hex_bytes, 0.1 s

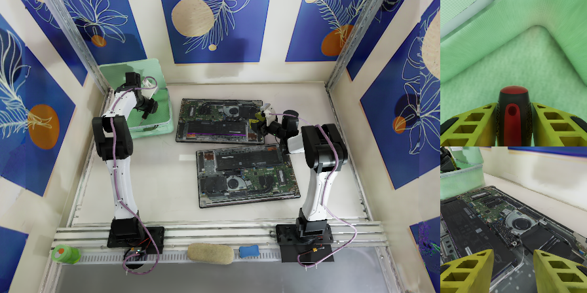R 137 858 641, -71 24 66, 68 1 73, 35. L -342 894 742, 9 87 48, 93 10 -36, 28. Camera 951, -1 86 50, 100 1 0

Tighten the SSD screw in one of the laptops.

800800800800800800A108B47E7751835886812FFF
